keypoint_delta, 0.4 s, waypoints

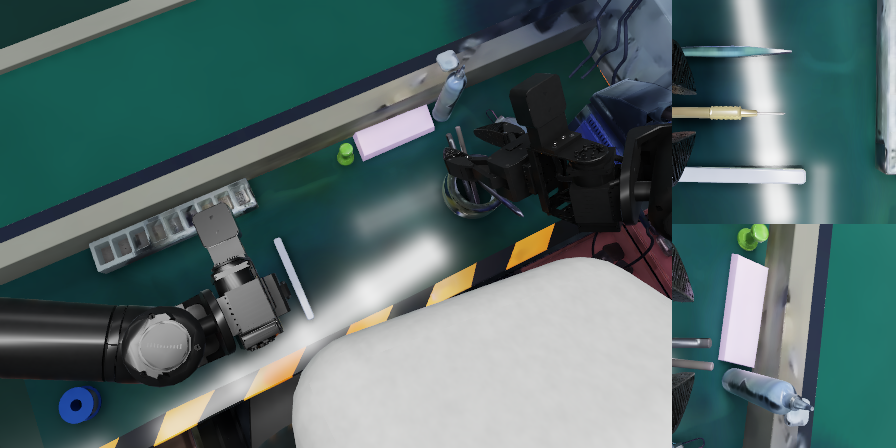R 196 711 297, -35 76 55, 84 0 54, 52. L -114 794 64, -6 99 12, 91 0 42, 26. Camera 846, 0 97 23, 100 0 0

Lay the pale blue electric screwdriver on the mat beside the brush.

R500500500496501497503501502 L470480500504500502496500498
